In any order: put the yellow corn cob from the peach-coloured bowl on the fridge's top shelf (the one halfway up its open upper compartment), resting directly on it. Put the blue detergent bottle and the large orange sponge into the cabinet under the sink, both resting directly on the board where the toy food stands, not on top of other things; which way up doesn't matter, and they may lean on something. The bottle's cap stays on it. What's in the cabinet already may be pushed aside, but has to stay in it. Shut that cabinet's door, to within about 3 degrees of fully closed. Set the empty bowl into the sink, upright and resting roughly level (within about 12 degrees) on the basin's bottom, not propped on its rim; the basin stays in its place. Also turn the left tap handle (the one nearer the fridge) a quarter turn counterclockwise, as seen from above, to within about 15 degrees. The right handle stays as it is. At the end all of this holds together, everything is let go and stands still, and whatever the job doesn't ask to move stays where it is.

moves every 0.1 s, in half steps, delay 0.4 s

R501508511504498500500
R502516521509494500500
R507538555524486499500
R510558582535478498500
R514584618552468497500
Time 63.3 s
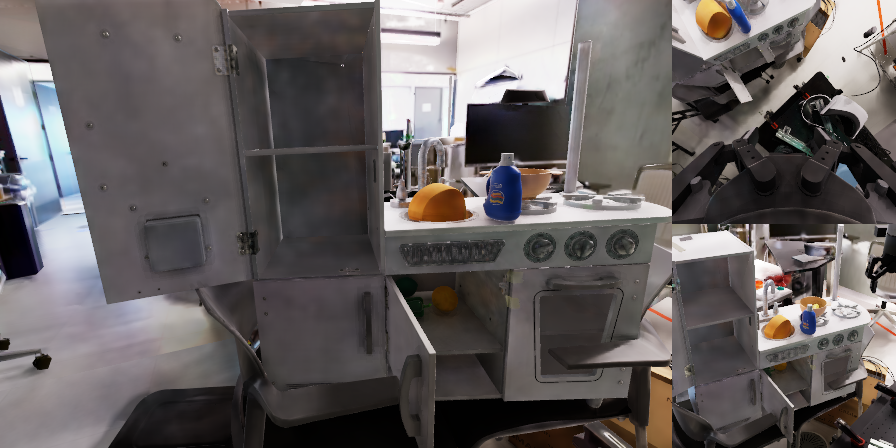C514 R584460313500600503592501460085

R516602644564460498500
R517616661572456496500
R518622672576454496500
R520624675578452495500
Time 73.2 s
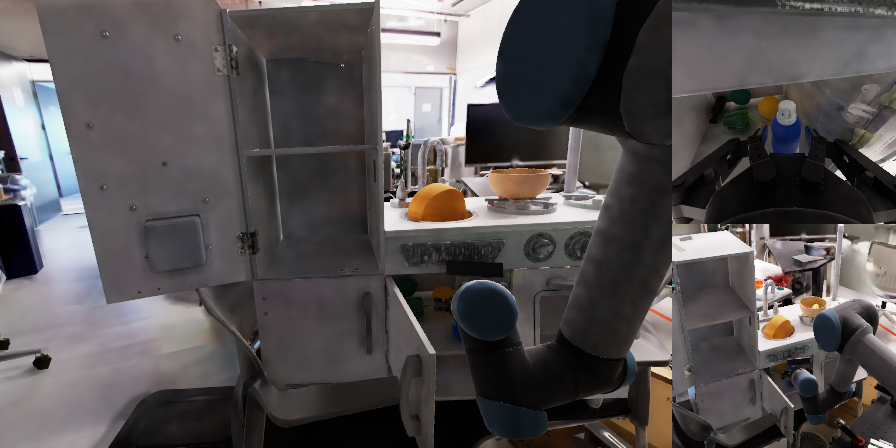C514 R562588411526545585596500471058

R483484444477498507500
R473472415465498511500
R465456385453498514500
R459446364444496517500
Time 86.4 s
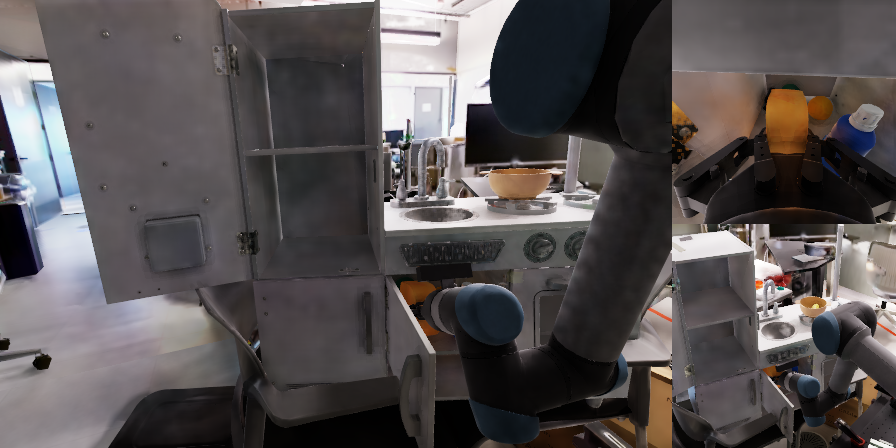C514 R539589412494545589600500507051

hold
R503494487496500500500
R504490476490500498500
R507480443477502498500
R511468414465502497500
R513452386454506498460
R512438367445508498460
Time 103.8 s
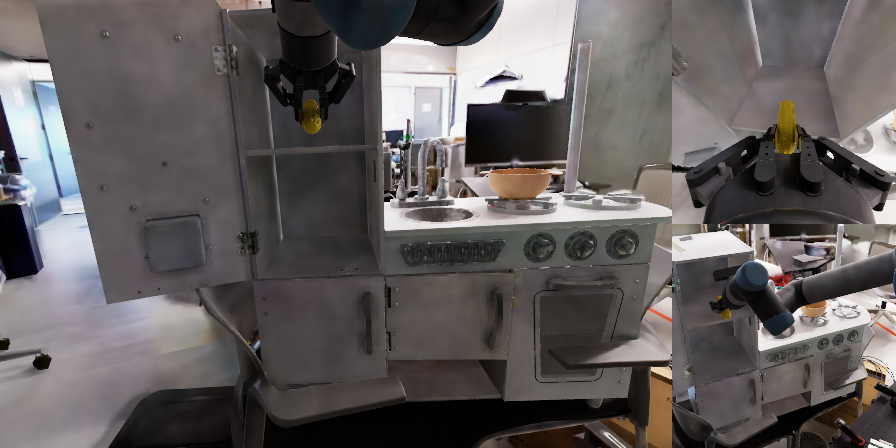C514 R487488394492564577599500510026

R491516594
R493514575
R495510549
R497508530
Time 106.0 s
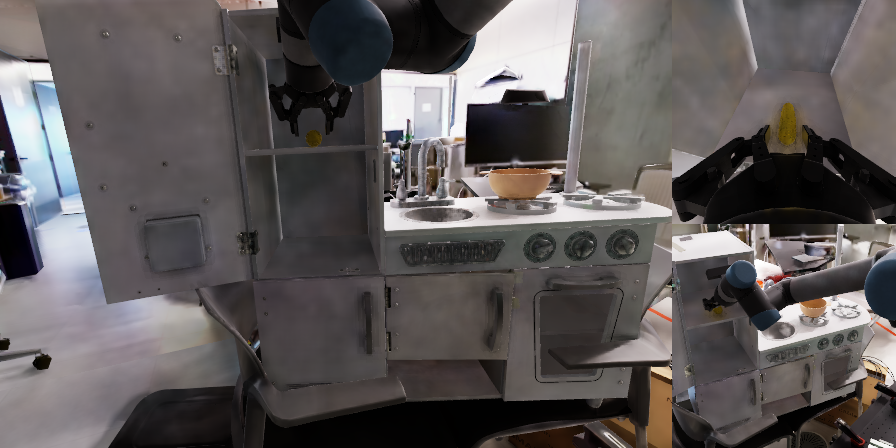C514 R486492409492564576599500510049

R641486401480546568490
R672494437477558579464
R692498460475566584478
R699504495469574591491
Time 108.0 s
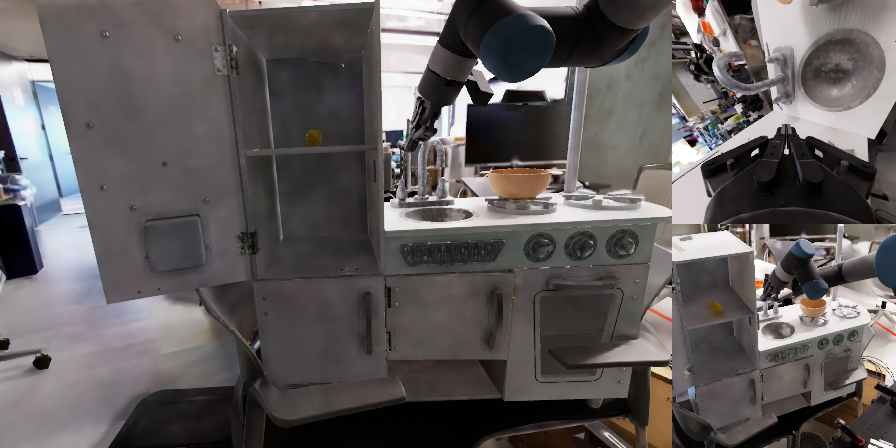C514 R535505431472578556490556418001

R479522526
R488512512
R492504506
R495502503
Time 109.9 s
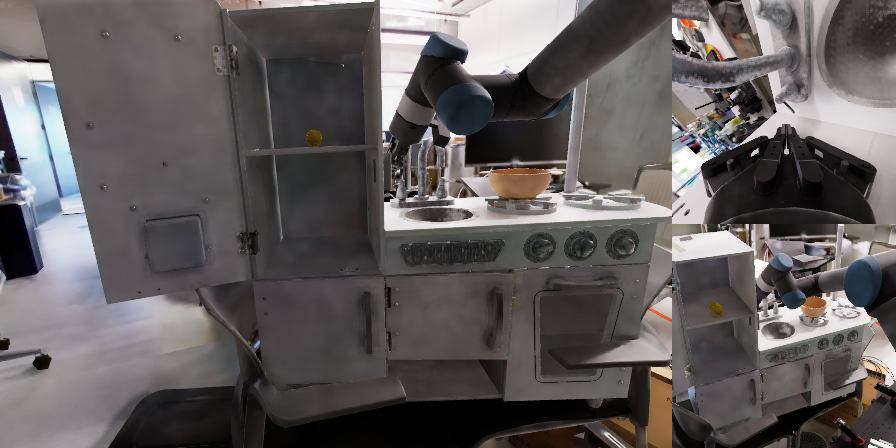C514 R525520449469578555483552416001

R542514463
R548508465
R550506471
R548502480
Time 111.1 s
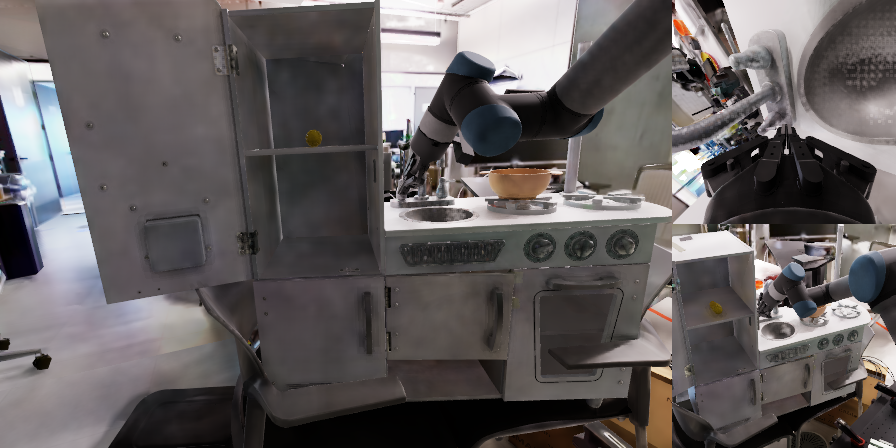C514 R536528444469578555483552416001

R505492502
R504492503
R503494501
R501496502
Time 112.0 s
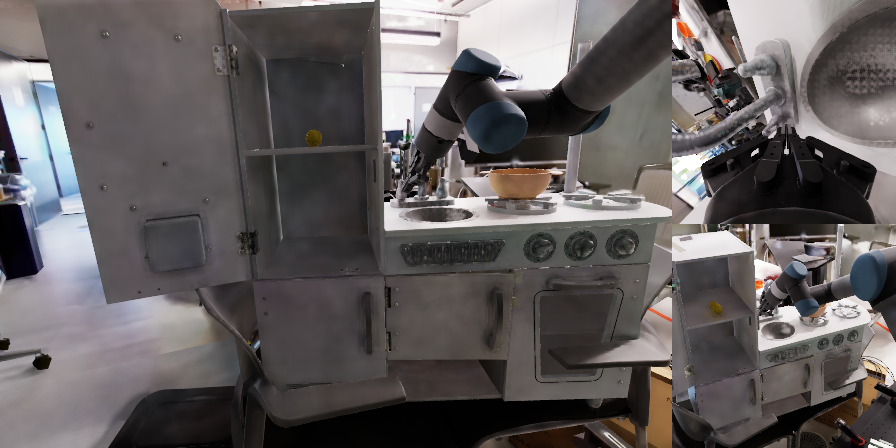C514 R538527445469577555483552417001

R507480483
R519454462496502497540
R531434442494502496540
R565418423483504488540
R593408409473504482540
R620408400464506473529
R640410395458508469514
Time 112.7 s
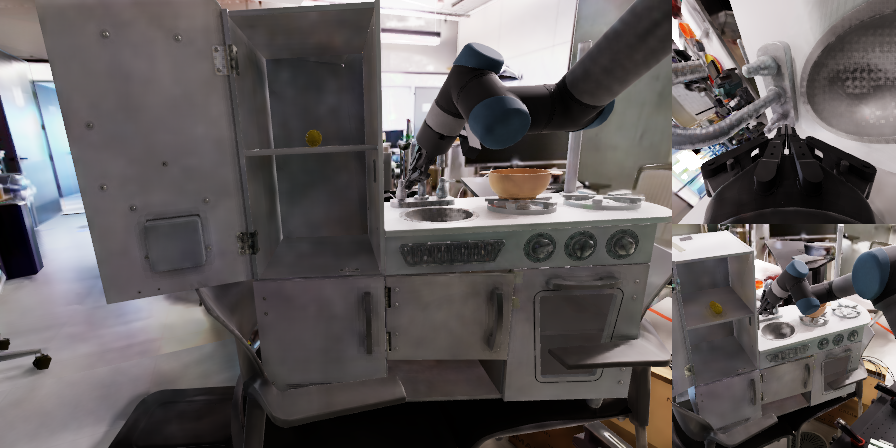C514 R539524443469578555483552417001

R658424395454508465500
R669436396451508464500
R678458405452508466500
R684474411452508466500
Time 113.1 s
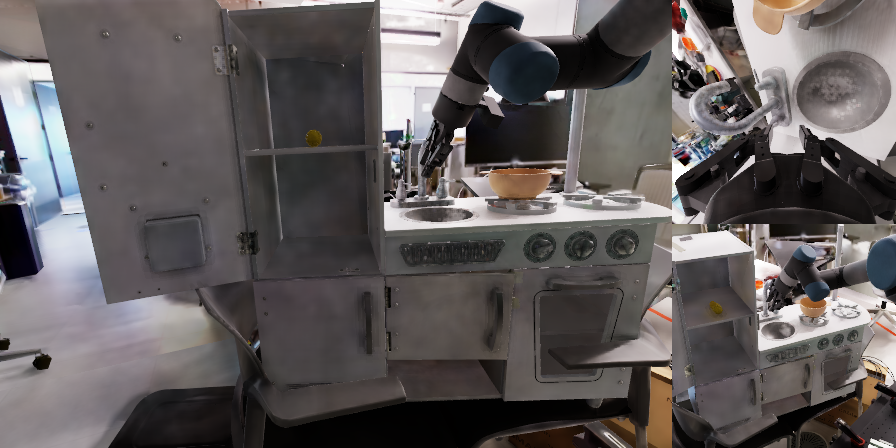C514 R548514434476584548484546412041

R669490427458508469500
R653502440464506473500
R618506455472504480500
R590508466479504486500
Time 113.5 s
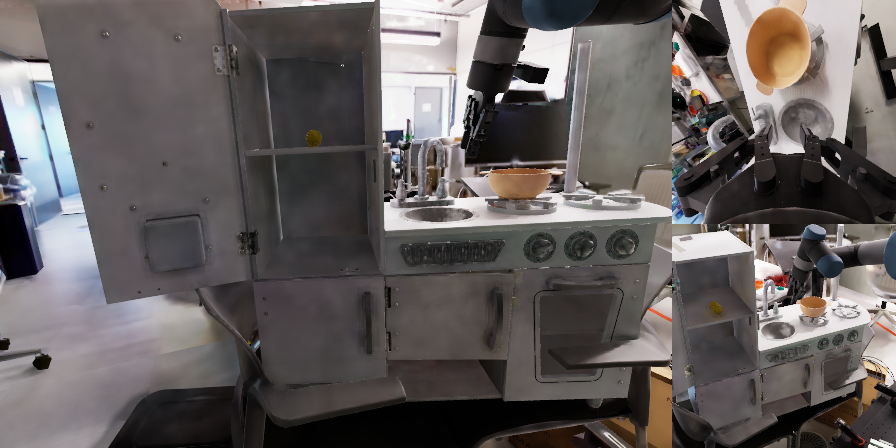C514 R568506422490594532487530406042

R558506478487502491500
R534504488493502495500
R519502493
R510500497
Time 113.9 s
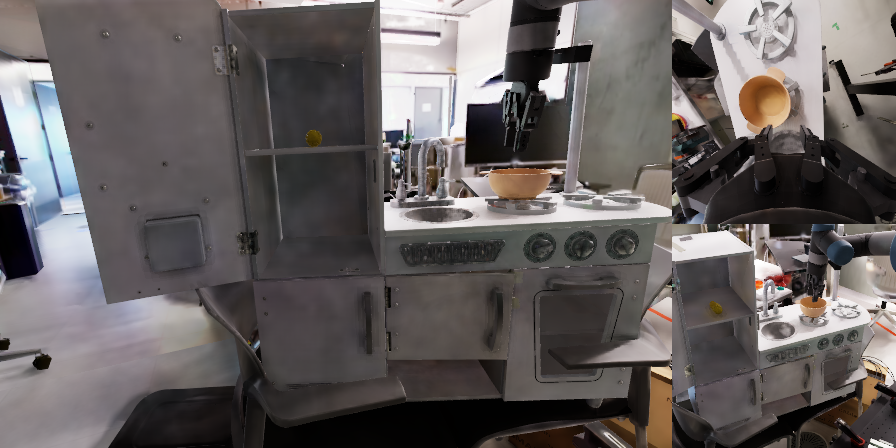C514 R586505414502599517487517402042

R504500498
R502500499
hold
hold
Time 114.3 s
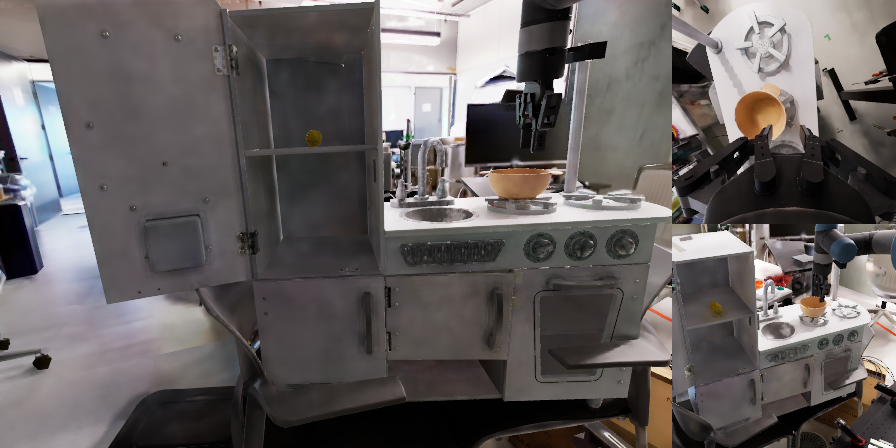C514 R592506412505599513486513402042

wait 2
R501512502499500503487
R504524503500500504487
R504546504501498506487
R505566506503498510490
R504576507502498508500
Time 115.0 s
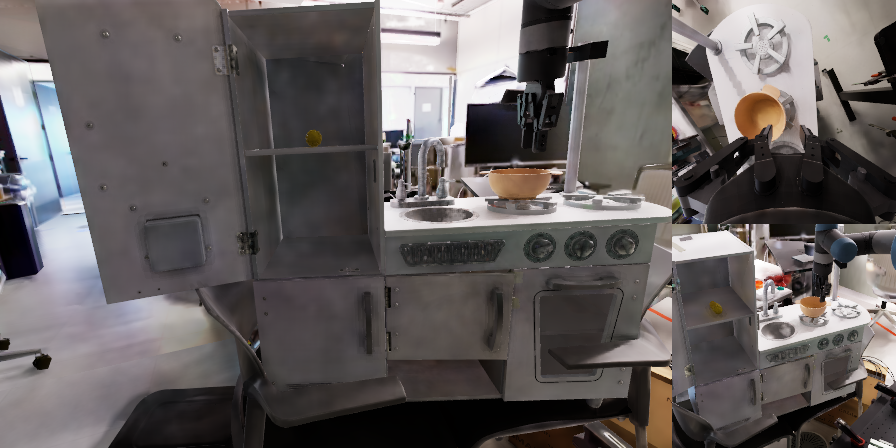C514 R592506412505599512486513402042

R504582507501500506500
R501574506
R501566506
R500550504499500503493
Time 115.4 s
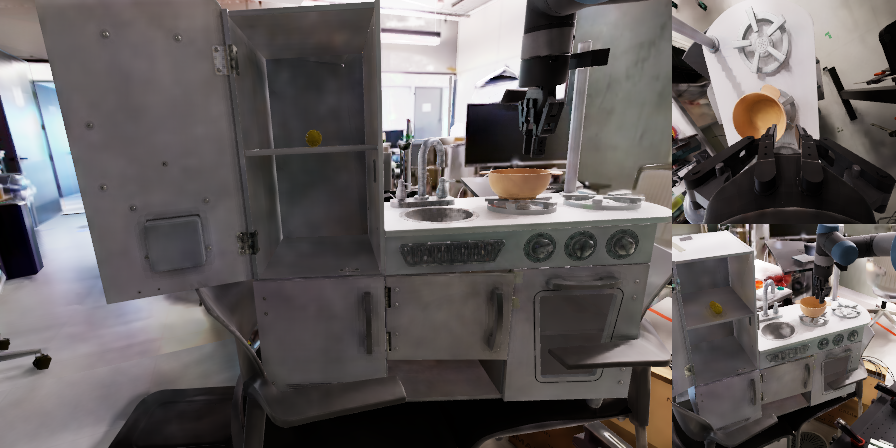C514 R593509413503599513486513402030

R499534503498500501493
R500524500498500501493
R499516498
R499514498
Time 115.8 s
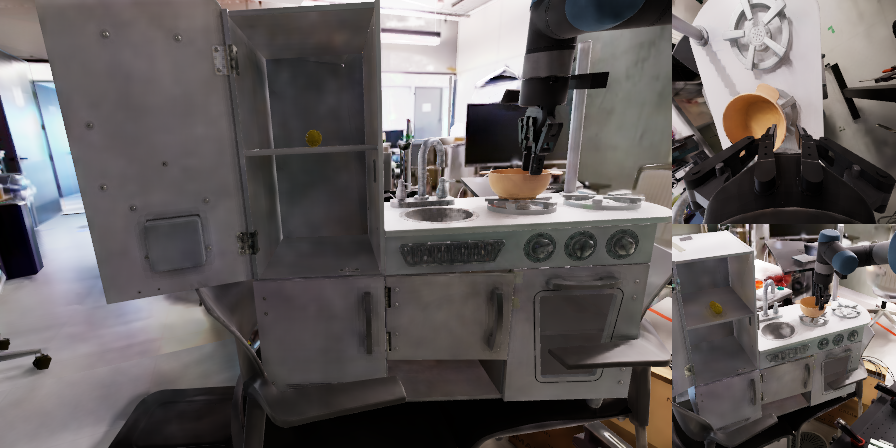C514 R593517414501599514486514402030

R499512498
R499510498
R500506500
hold
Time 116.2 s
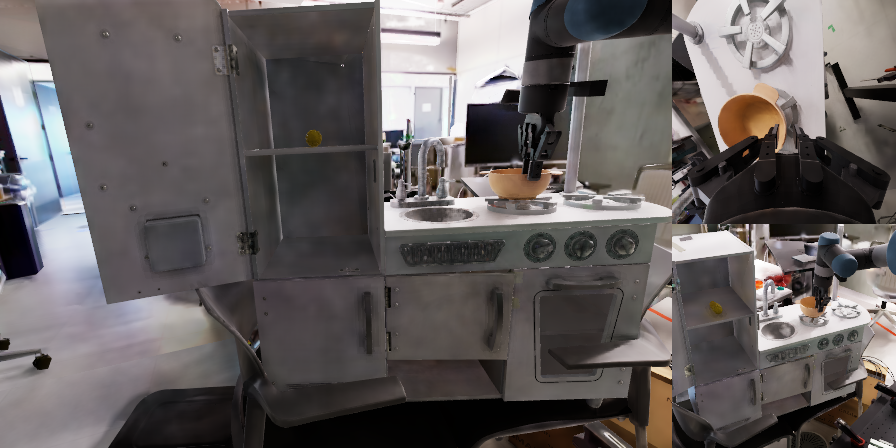C514 R593520414501599513486513402022

hold
hold
hold
R500498500502500499478
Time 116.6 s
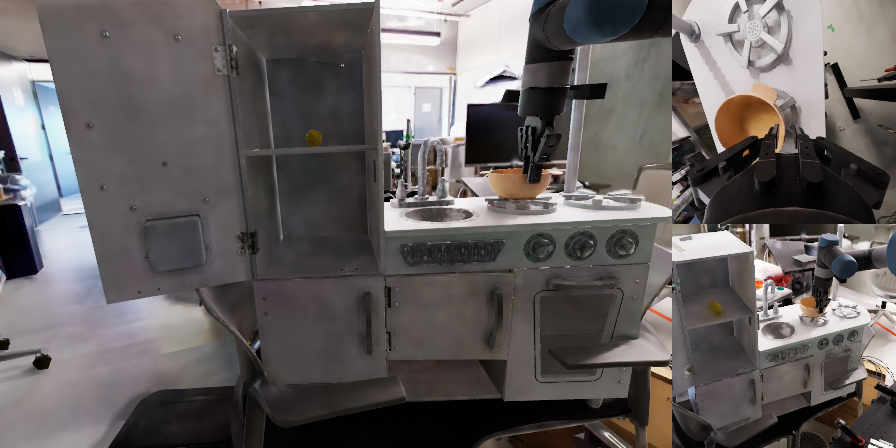C514 R593521414500599513486513402022

R500498500502500499478
R500498500502500499478
hold
R500496500500500500490
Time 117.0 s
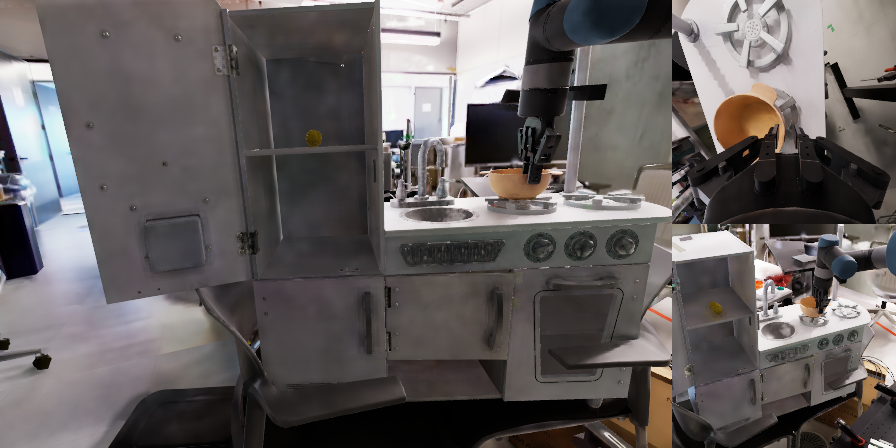C514 R593521414500599513486513402022

R498496501500500500495
R498496501500500500495
R498496501500500500495
hold
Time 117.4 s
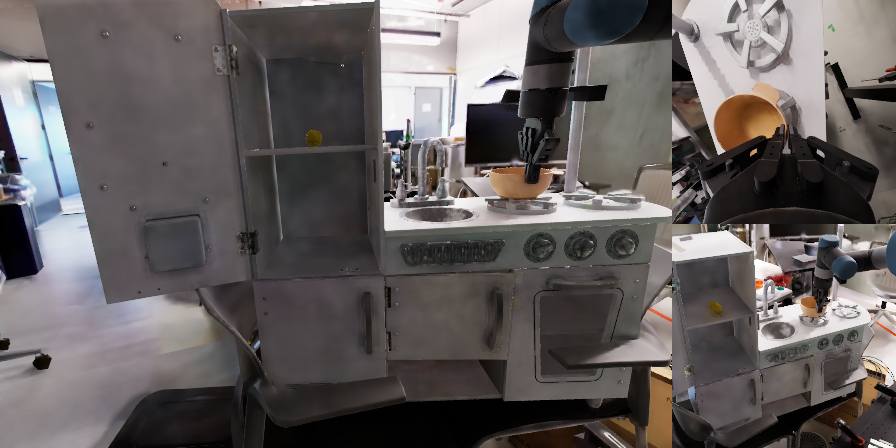C514 R593521414501599513486513402005

hold
hold
hold
hold
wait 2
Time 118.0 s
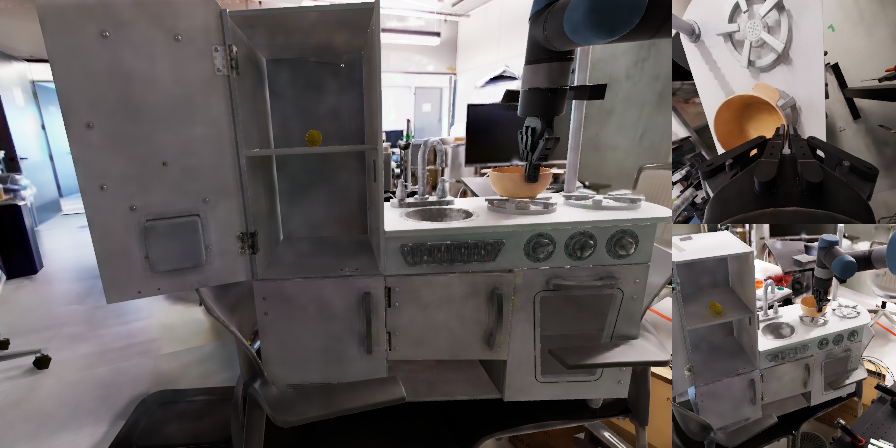C514 R593521414501599513486513402005

hold
R500486500
R500470500
R485444496
R469424495
R421434490
R379450486497500499495
R337470483
R310484478496500500495
R299500477496500500495
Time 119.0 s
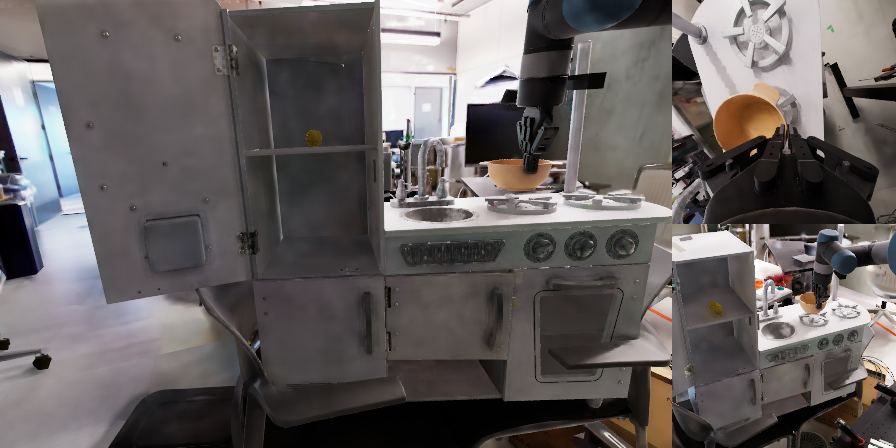C514 R591515414501599513486513402005

R296514476493500499495
R329546480493500499495
R364576483
R410582489
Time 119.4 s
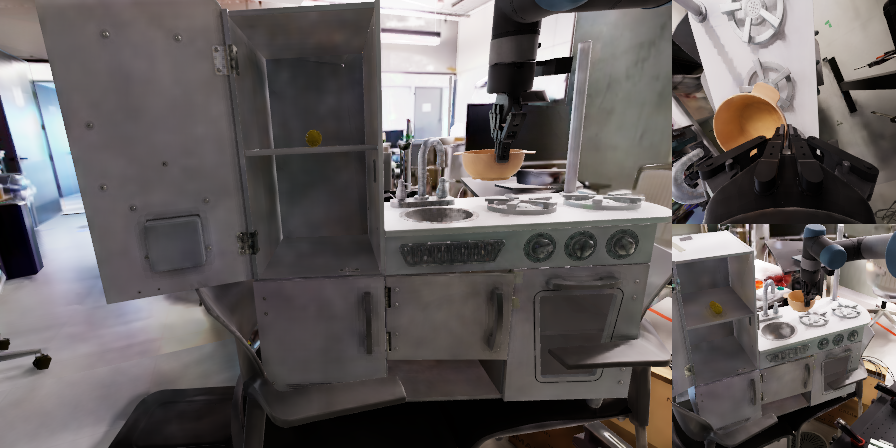C514 R574510412501599512486512402005

R445580494
R471560496
R487544497
R494528496
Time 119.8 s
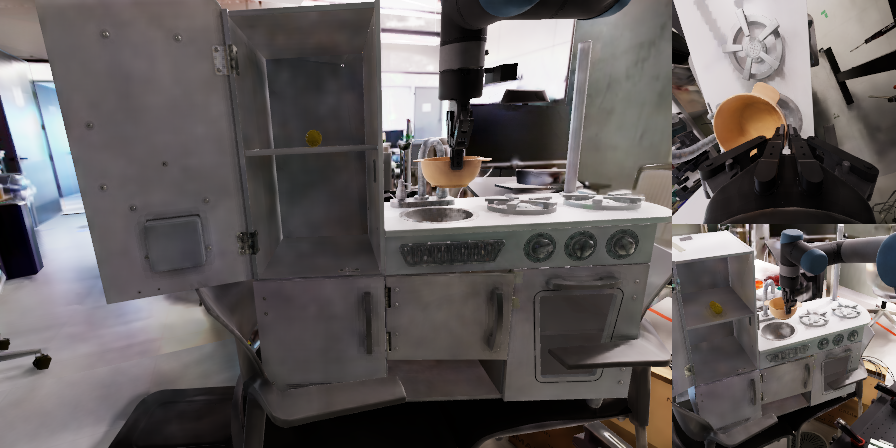C514 R553513409501599510486510402005

R496520497
R499514498
R499512498
R500510500
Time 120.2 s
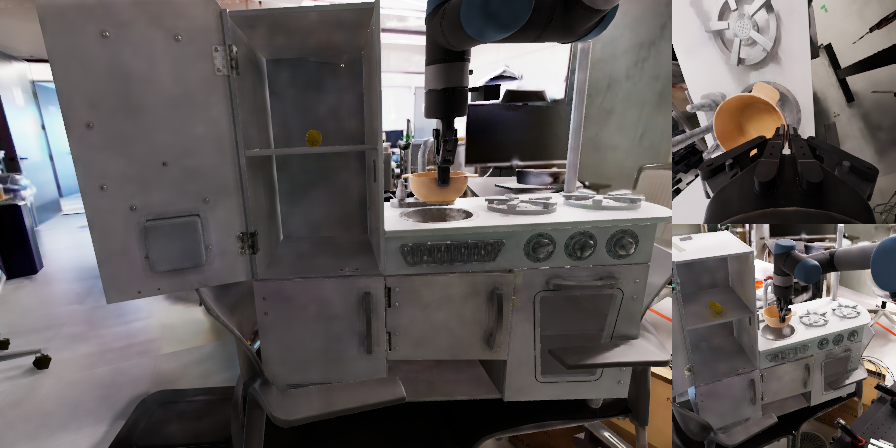C514 R548520409501600510486510401005

R502508499
R500506500
hold
hold
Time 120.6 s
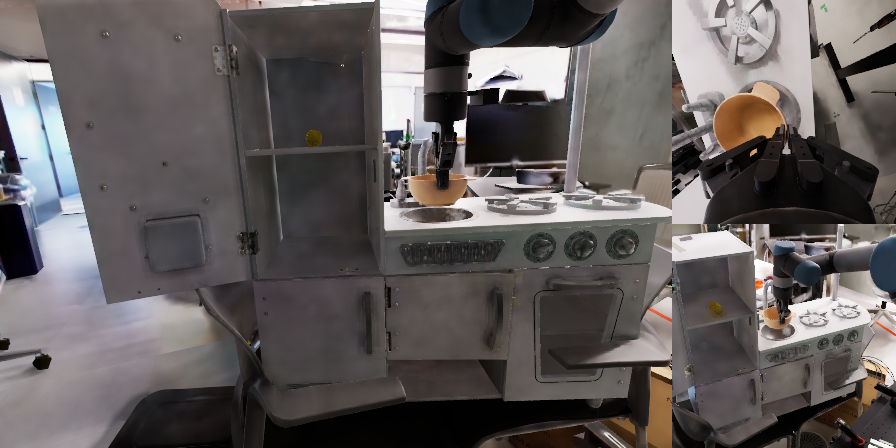C514 R548521409501600509486510401005

hold
hold
hold
hold
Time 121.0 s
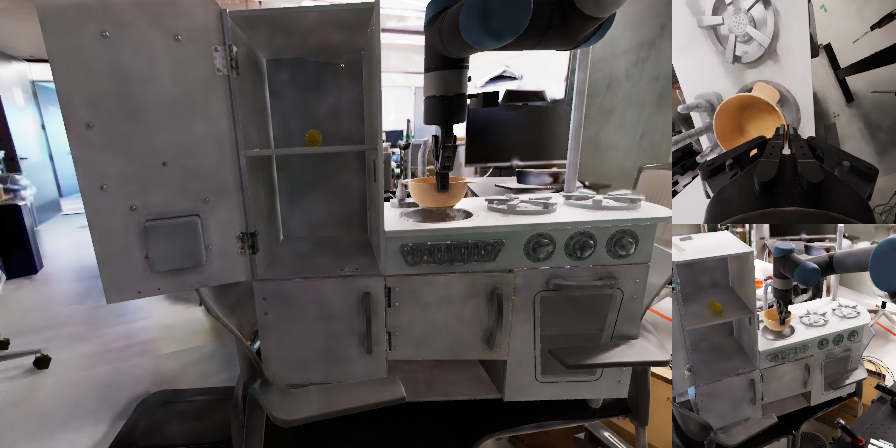C514 R548523409501600509486509401005

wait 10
R502510499
R503524496
R504546494
R505566493
R505574493
R505574493
R504566496
R504556496
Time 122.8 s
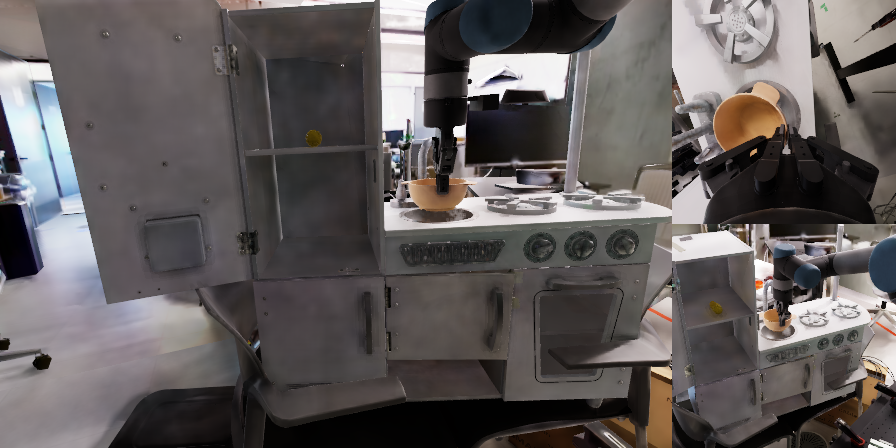C514 R548524409501600509486510401005

R504542498
R504530498
R504520498500500500514
R504516498500500500508
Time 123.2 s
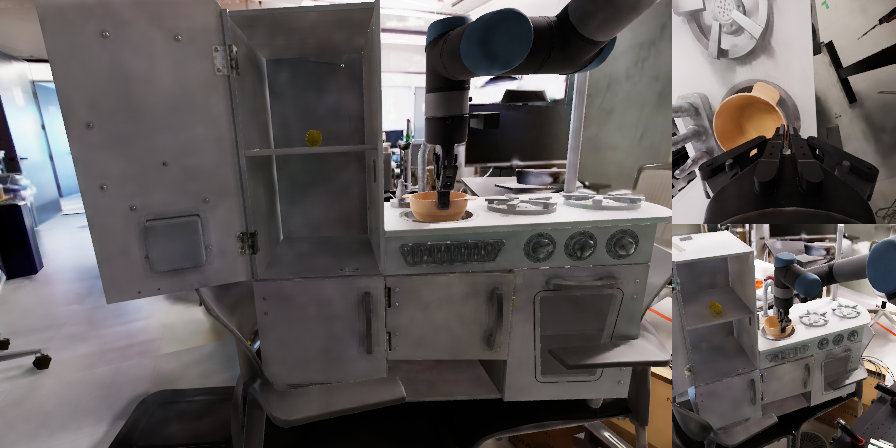C514 R548532408501600510486510401005

R504512498500500500508
R504510498500500500508
R502508499
R502504499
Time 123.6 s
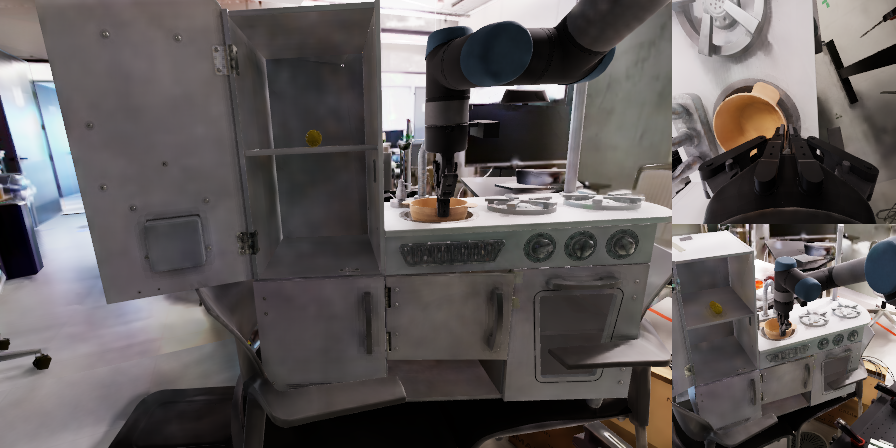C514 R548535408501600510486510402005

hold
hold
hold
hold
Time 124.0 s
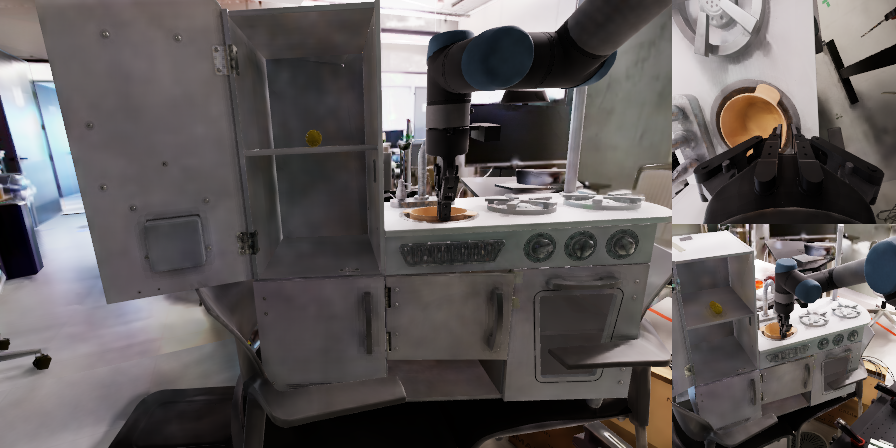C514 R548536408501599510486510402013

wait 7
R499486498
R499472498
R500436491498500501540
R500400487500500500540
R500370460500500500540
R498350434500500500540
R499356418500500500540
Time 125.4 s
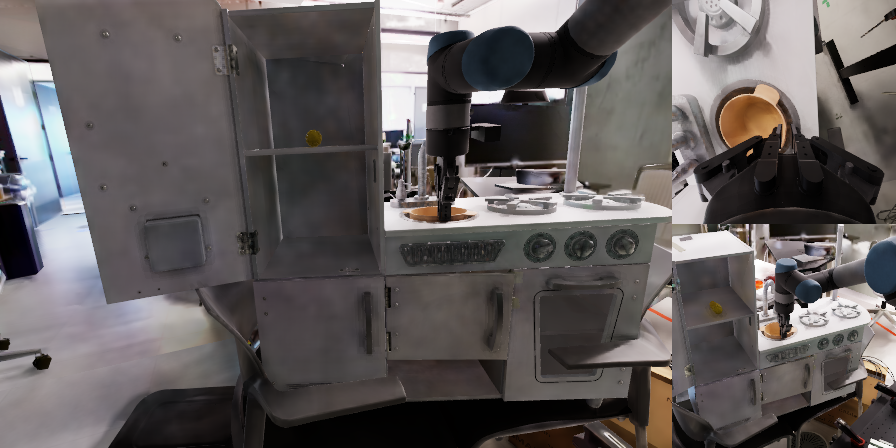C514 R549536408501600510486510401013

R498368407500500500540
R498396419500500500532
R498420432502500499531
R497446454502500499521
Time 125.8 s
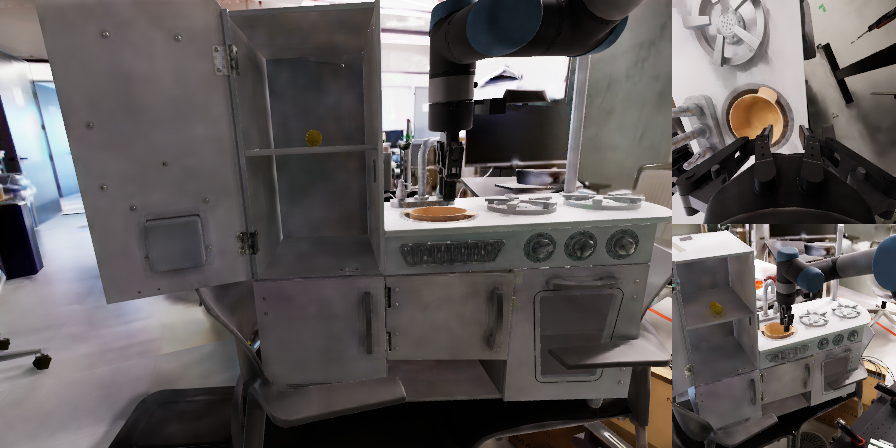C514 R549523404501600509486509401047

R497464472502500499507
R496478484
R496484491
R497488495
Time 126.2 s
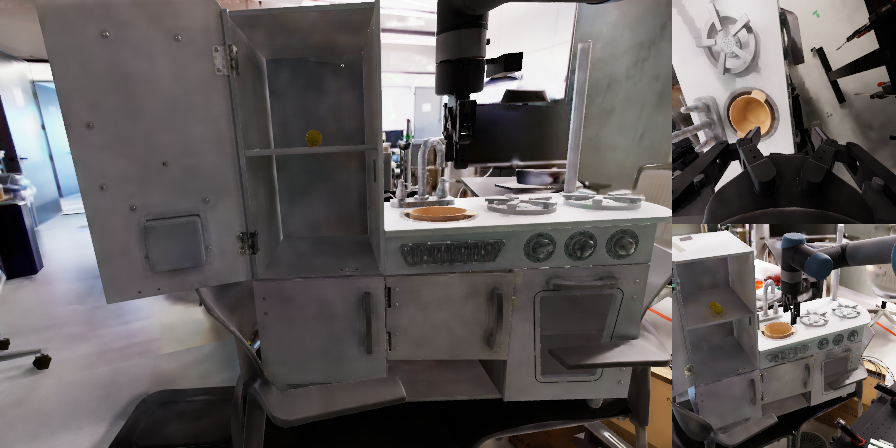C514 R549511394501600509486509401081

R496488496
R496490497
R498492496
R499496498
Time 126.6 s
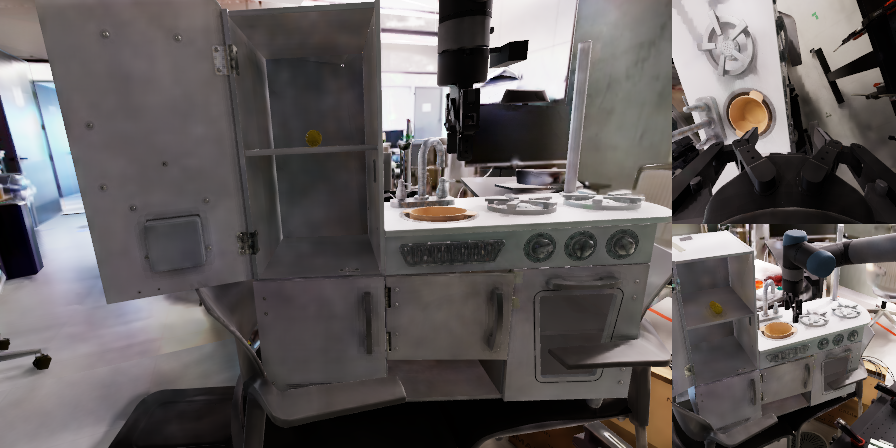C514 R549509392502600509486509401085

hold
hold
hold
hold
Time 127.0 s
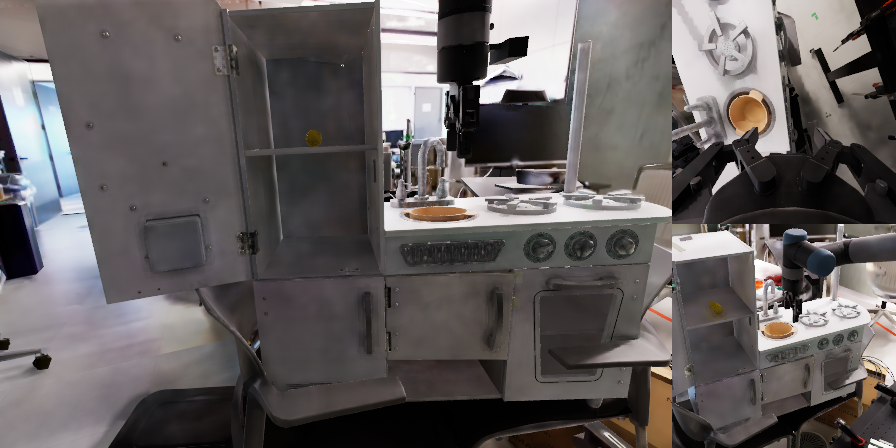C514 R549508391502600509486510401085

hold
hold
hold
hold
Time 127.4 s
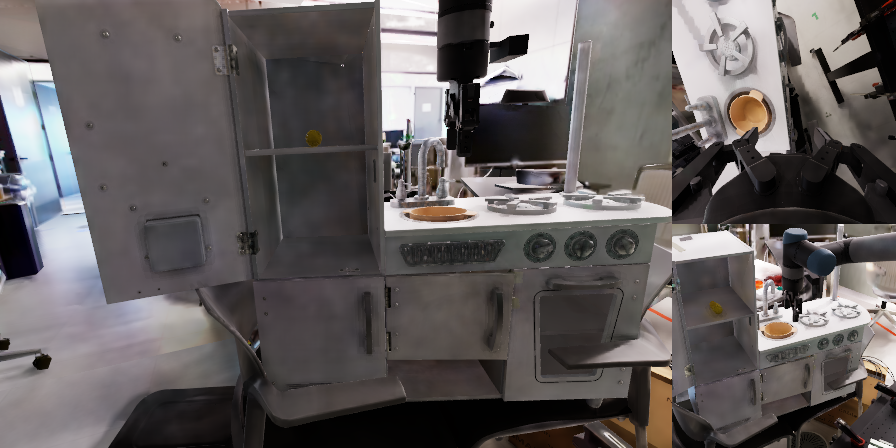C514 R549507391502600510486510401085

hold
hold
hold
hold
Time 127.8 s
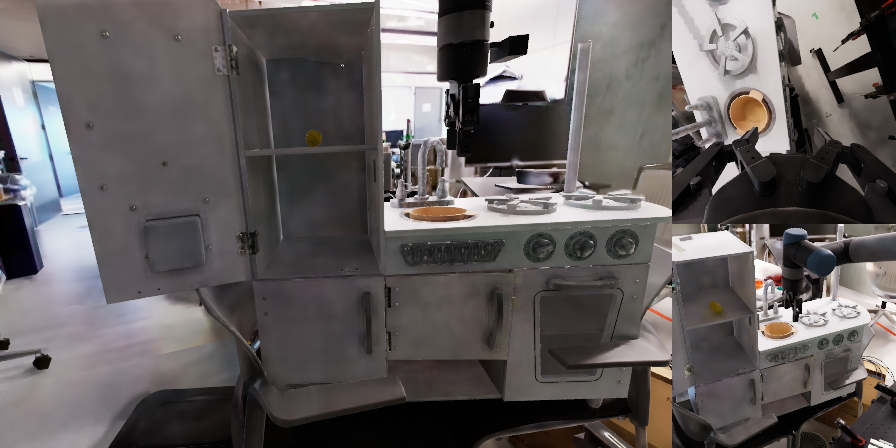C514 R549507391502600510486510401085

hold
hold
hold
hold
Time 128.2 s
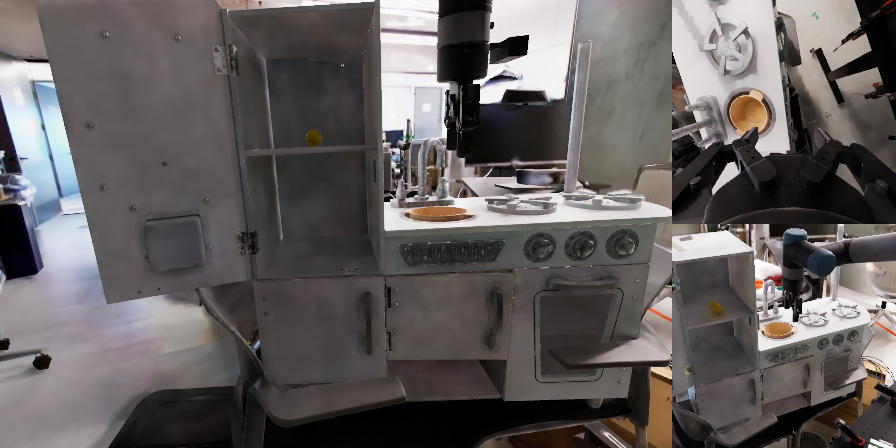C514 R549507391502600510486510401085

done
